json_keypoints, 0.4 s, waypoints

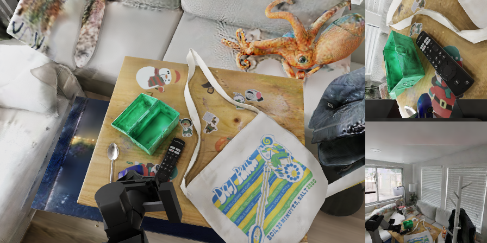R 289 183 48, 80 9 -59, -50 -41 -76, 20. Camera 150 0 750, 42 14 -90, 31 -95 0
{"arm": {"points": [192.5, 171.8, 118.3, 299.2, 191.4, 63.2, 278.9, 174.8, 32.7]}}

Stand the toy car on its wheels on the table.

{"arm": {"points": [202.9, 177.8, 116.6, 304.4, 185.6, 52.2, 293.8, 177.1, 37.6]}}
